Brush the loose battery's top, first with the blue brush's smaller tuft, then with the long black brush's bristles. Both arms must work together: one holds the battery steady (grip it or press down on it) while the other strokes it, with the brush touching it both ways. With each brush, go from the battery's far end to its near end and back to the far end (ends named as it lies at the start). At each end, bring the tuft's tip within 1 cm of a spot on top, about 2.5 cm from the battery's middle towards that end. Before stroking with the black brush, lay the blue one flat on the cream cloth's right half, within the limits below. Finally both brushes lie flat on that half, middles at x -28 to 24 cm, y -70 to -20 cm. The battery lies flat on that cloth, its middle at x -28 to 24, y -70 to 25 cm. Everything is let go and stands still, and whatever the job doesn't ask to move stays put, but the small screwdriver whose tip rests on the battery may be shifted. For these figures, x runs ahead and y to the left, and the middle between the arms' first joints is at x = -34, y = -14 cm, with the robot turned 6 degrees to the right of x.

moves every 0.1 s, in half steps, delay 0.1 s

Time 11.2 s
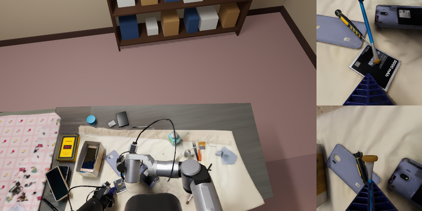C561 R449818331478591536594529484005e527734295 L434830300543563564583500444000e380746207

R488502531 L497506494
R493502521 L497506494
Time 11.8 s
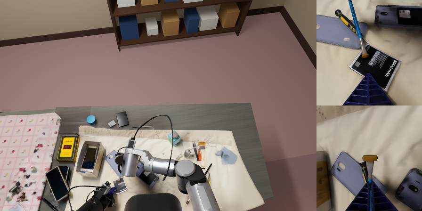C561 R446818337478591536594530483005e522732295 L434830300543563564583500444000e380746207

R500498504 L499506496
R500492500 L499504496
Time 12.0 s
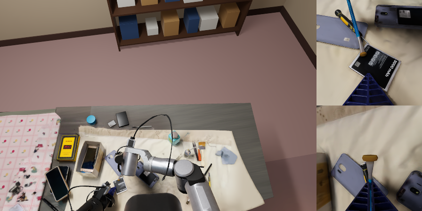C561 R446818338478590536594530483005e521731295 L434830300543563564583500444000e380746207

R500488500 L498502498
R500488500 L500500498
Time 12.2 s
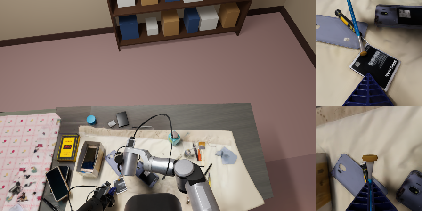C561 R446818337478591536594529484005e521731295 L434830300543563564583500444000e380746207

R498492500
R498496500
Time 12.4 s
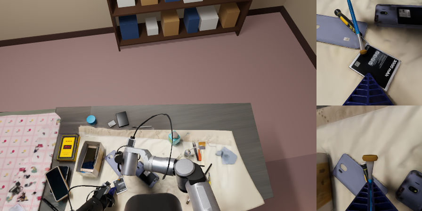C561 R447817338478590536594529484005e521730295 L434830300543564564583500444000e380746207

hold
hold
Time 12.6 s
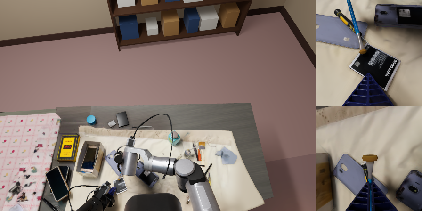C561 R446816338478590536594530483005e522730295 L434830300543564564583500444000e380746207

hold
R527494491492504497495
R555490481484508496495
R567490478486508496495
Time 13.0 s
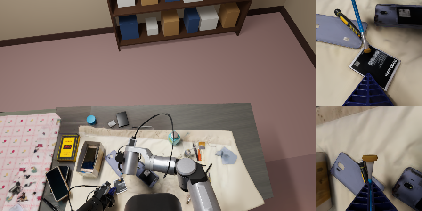C561 R450815336480592533594528481005e524730296 L434830300543564564583500444000e380746207

R566496470488506497495
R564498468488506499495
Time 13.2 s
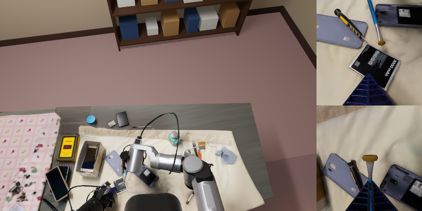C561 R457814334482594530594525476005e531729298 L434830300543564564583500444000e380746207

R562500469490506499495
R564500470490504499495
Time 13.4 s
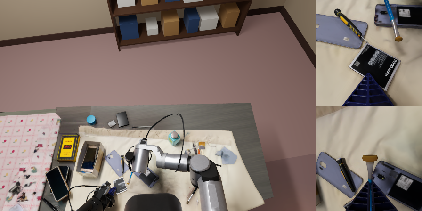C561 R464814331484595527593524473005e537729299 L434830300543564564583500444000e380746207

R564502468490504499495
R566504470492504497495
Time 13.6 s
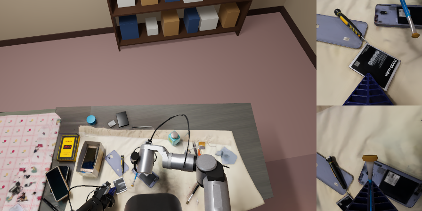C561 R471814328485596524593522471005e543728299 L434830300543564564583500444000e380746207

R565504466492504497495
R564504468492504499495e560512485
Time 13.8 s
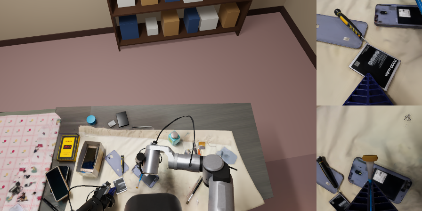C561 R478814326486597521593520469005e550728299 L434830300543564564583500444000e380746207

R564506468490504499495e561514481
R564508468490504499495
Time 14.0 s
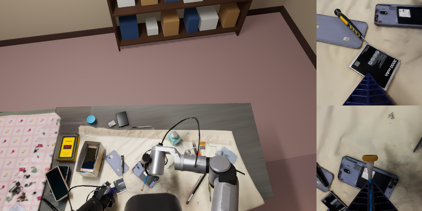C561 R484815323487597519592519467005e556729297 L434830300543564564583500444000e380746207

R564506470492504499495
R564508470492504497495
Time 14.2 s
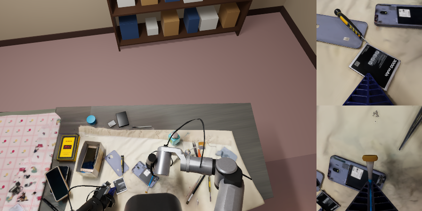C561 R491815320488598516592517465005e562729296 L434830300543564564583500444000e380746207

R564510468492506497495
R564510470492506499495
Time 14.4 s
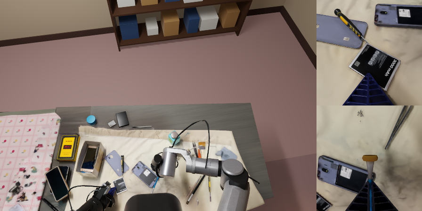C561 R500816316490599513591515462005e568729293 L434830300543564564583500444000e380746207

R564512470490504499495
R564514470490504499495
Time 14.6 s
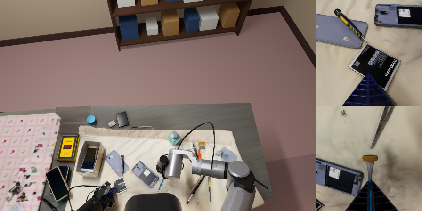C561 R505817314490599511591514460005e572728291 L434830300543564564583500444000e380746207

R564514472492506499495e546504467
R566516472490506497495e545506465
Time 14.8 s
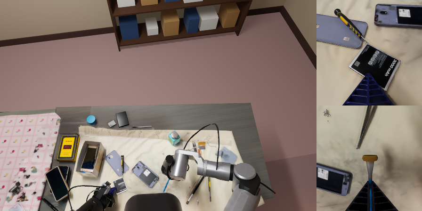C561 R511818311491599508590512458005e577727289 L434830300543564564583500444000e380746207

R566520472488506497495
R561520475488506497495
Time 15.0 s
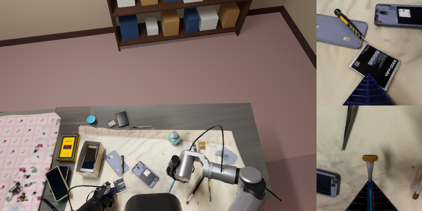C561 R519820308492600503589509456005e583728285 L434830300543564564583500444000e380746207

R538514487494504499495
R529520494492506499495
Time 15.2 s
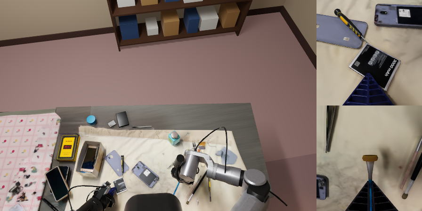C561 R523821306493600501589507455005e584727283 L434830300543564564583500444000e380746207

R531526494490508497495
R532528498490508497495
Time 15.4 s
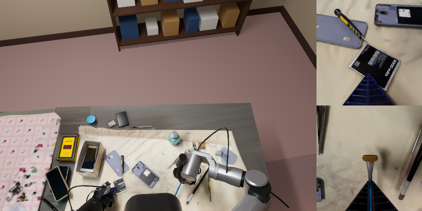C561 R526823306493600499588505453005e585727282 L434830300543564564583500444000e380746207

R525524495492504499495
R521520496494504497495
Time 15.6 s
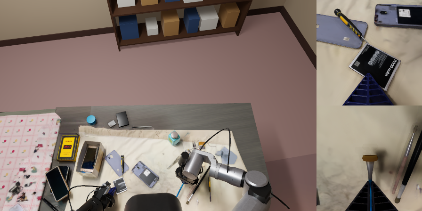C561 R529825305494600496587503451005e586728282 L434830300543564564583500444000e380746207

R517518496494504497495
R513514496494504499495
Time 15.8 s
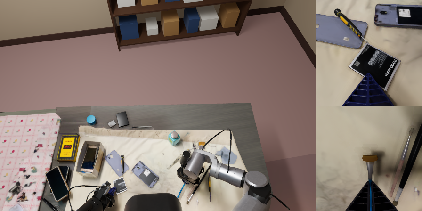C561 R531827305495600494586502450005e586728282 L434830300543564564583500444000e380746207

R508514497
R502514498
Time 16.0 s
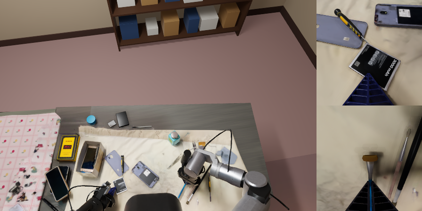C561 R532828305495600492586501449005e585729282 L434830300543564564583500444000e380746207

R500514498
R502514498
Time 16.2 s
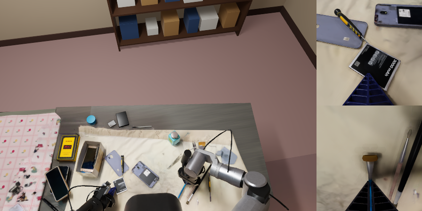C561 R532829305494600492586501448005e585730282 L434830300543564564583500444000e380746207

R502514498
R500510498500500500519
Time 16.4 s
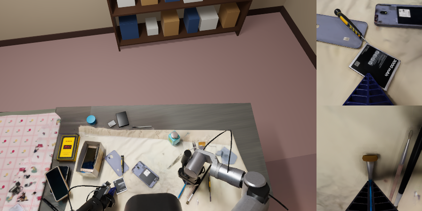C561 R532830305494600492586501448005e585730281 L434830300543564564583500444000e380746207

R500504498500500500519
R500502498500500500515
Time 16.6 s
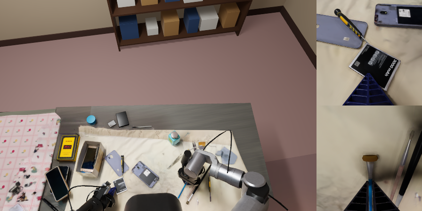C561 R532831305494600492586501448015e585730281 L434830300543564564583500444000e380746207

hold
hold
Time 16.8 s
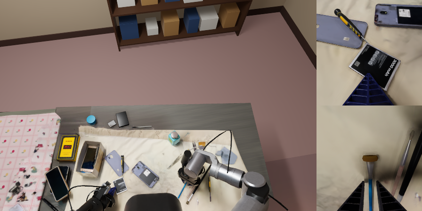C561 R532831305494600492586501448023e585730281 L434830300543564564583500444000e380746207

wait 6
R511478505498502500500
R523456511496504501500
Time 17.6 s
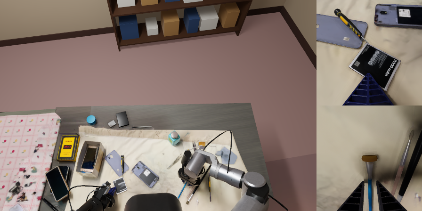C561 R532831304494599491586500448023e585730281 L434830300543564564583500444000e380746207

R543454525
R557466531500504502500
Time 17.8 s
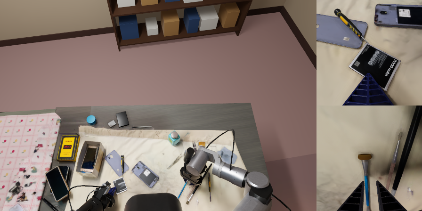C561 R535826305494599490585500447023e587727281 L434830300543564564583500444000e380746207

R551478526498506502500
R555486529498506500500
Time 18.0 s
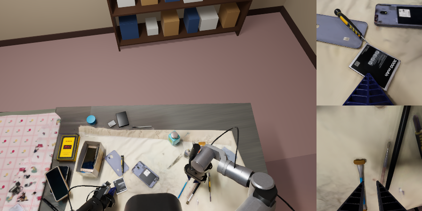C561 R542823309492599489584501446023e590724280 L434830300543564564583500444000e380746207

R555492525498504500500
R555494525498506500500
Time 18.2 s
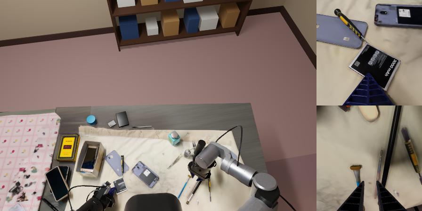C561 R545822310492599489584501446023e591723279 L434830300543564564583500444000e380746207

R535496514
R529502514500504500500
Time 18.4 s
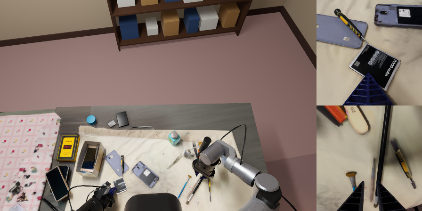C561 R550821312492599488583500444023e592722278 L434830300543564564583500444000e380746207

R527506513498504502500
R529506514
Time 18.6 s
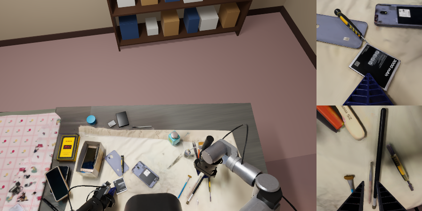C561 R552822313491599488583500444023e592722278 L434830300543564564583500444000e380746207

R521504511498504500500
R515504508e499512496
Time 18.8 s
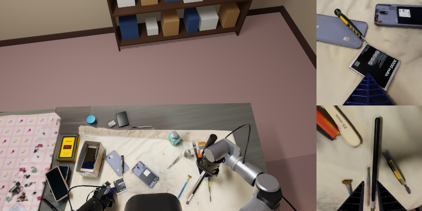C561 R555822315491599487582500443023e592722278 L434830300543564564583500444000e380746207

R513504508500502502500e501512494
R511502505
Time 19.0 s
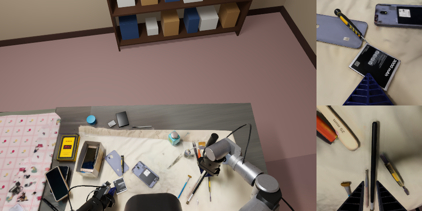C561 R556823315491599487582500442023e592723278 L434830300543564564583500444000e380746207

R511502505500504500500
R511502507
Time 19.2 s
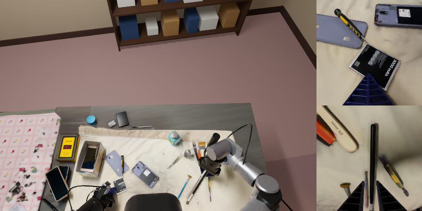C561 R557823315490599487581500442023e592724277 L434830300543564564583500444000e380746207

R511502507
R507500505
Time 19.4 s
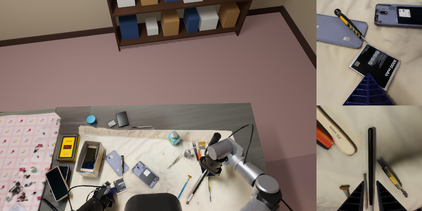C561 R559824316490599487581500441023e592724278 L434830300543564564583500444000e380746207

R504500502
hold
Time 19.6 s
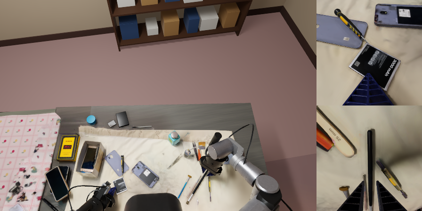C561 R559824316490599487581500441023e592724278 L434830300543564564583500444000e380746207

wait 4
R502512500498502502493
R502522500498502502493
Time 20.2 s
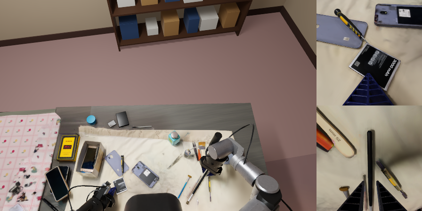C561 R559824317489599486581500441021e591725278 L434830300543564564583500444000e380746207

R502524500500502500495
R502520498
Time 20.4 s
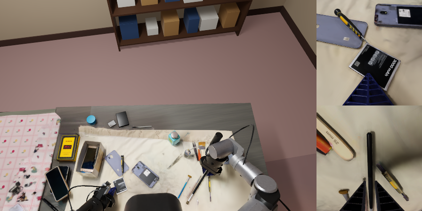C561 R559826317489598486580501440017e591726278 L434830300543564564583500444000e380746207

R502514498
R502512498
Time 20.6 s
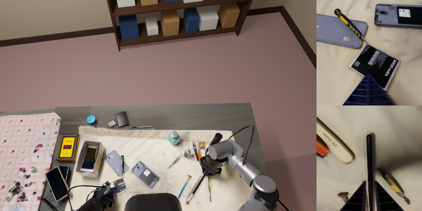C561 R559828317489598487580501440017e590727278 L434830300543564564583500444000e380746207

R500512500
R500512498
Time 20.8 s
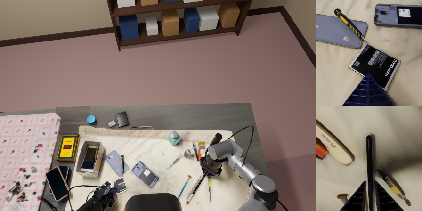C561 R559829317489599487580501440017e590727278 L434830300543564564583500444000e380746207

R500512498
R502512500
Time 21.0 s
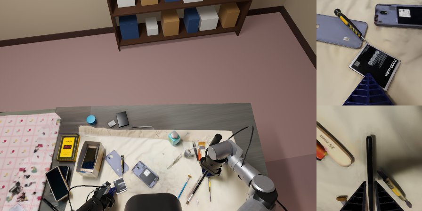C561 R559830317489598487580501440017e589728278 L434830300543564564583500444000e380746207

R502508500500500500483
R502504500500500500483
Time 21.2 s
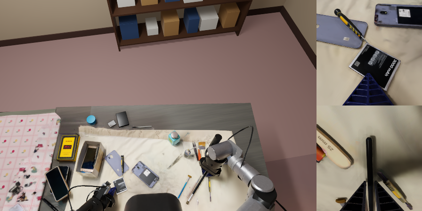C561 R559831317489598487580501440013e589728278 L434830300543564564583500444000e380746207

R500502498500500500491
R500502498500500498491
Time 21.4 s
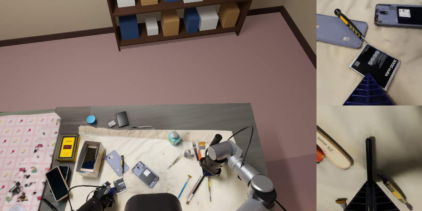C561 R559831317489598487580501440009e589729278 L434830300543564564583500444000e380746207

R500502498500500498491
hold
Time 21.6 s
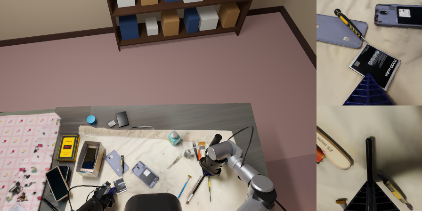C561 R559831317489599487580501440009e589729278 L434830300543564564583500444000e380746207

hold
hold
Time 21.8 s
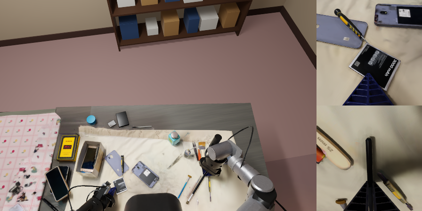C561 R559831317489599487580500440009e589728278 L434830300543564564583500444000e380746207

hold
R493476489502500498491
R485448478506502499491
R451438486508500499491
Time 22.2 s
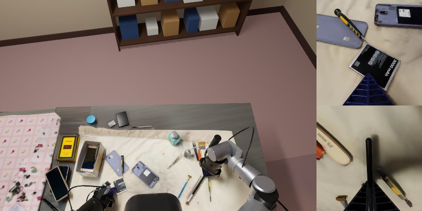C561 R559828315490599488579500439009e591726277 L434830300543564564583500444000e380746207

R422442498510500497491
R414454512510498499491
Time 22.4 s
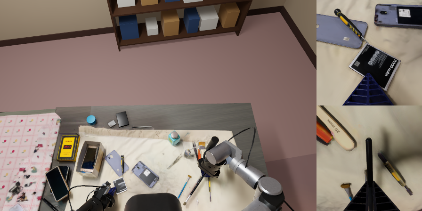C561 R553822314491599491578501437009e593723276 L434830300543564564583500444000e380746207

R426468513508498499491
R434478514506498499491
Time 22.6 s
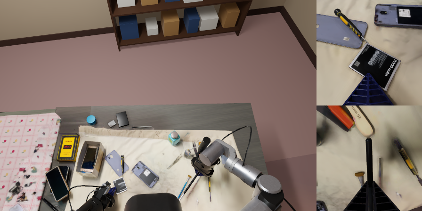C561 R544817316492600495578503437009e591722279 L434830300543564564583500444000e380746207

R432480516506498499491
R431482520506500497491
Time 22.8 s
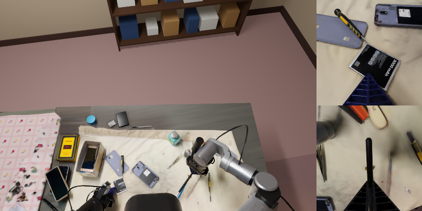C561 R539816317492600496578504437009e589723281 L434830300543564564583500444000e380746207

R431484520506500497491e463522526
R431486520508500499491e459524525
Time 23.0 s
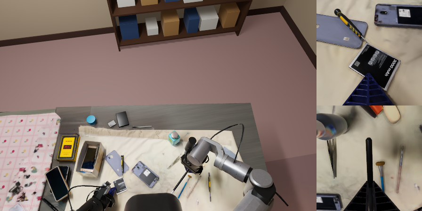C561 R532814319494600499578504437009e586724284 L434830300543564564583500444000e380746207

R429488521508500501491
R433488522506500499491
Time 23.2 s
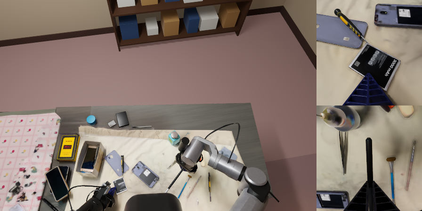C561 R523813322494600502577506437009e580727287 L434830300543564564583500444000e380746207

R435488524506500497491
R433490524508500497491
